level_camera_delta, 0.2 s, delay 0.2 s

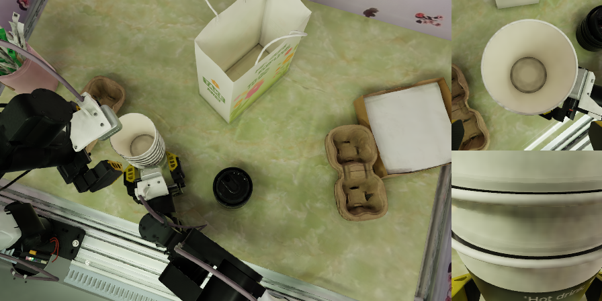R -175 832 179, -27 12 95, 96 -1 28, 72. L -223 645 168, 42 87 28, 56 0 -83, 92. Camera 888, -1 97 24, 100 1 0

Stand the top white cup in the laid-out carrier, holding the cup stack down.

R500500500500500500499 L501498501502499499501
